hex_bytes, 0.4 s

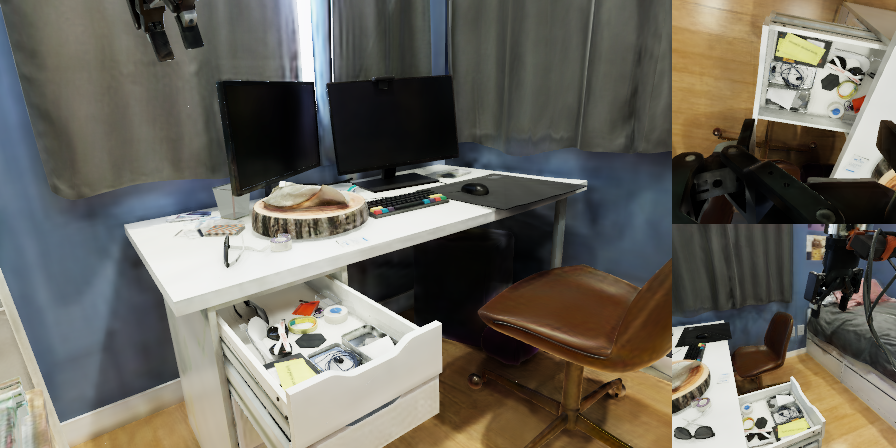R -192 -65 574, 17 98 9, -66 5 75, 83. Camera 362, -2 28 96, 100 7 0

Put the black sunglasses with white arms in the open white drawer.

61CC45A6D7307A6505000
